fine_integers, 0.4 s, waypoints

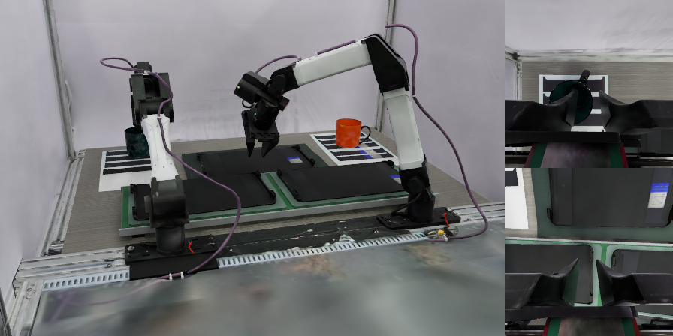R 286 40 114, 62 10 -78, 4 -100 -9, 37. L 657 325 95, 77 0 -64, 0 -100 0, 43. Camera -914 343 565, 90 -22 -38, -24 -97 0
28617,3996,11409,-28730,-77,-10015,3703,65722,32524,9519,-28441,-20,-13339,4294

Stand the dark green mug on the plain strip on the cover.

28620,3977,11408,-28730,-77,-10015,3778,65425,32369,7744,-28614,-159,-12924,4226
